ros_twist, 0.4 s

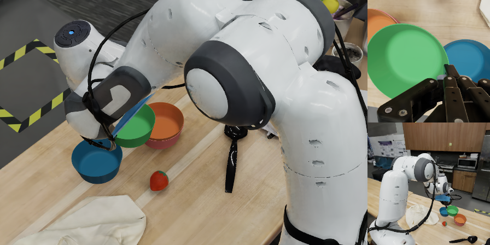R 572 -79 128, 1 -18 -98, -2 98 -18, 2. Camera -100 472 1157, 42 -50 -76, -77 -64 0

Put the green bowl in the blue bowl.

twist: {linear: {x: 0.037, y: 0.150, z: -0.015}, angular: {x: 0.00, y: 0.00, z: 0.00}}
gripper: {position: 0.000}
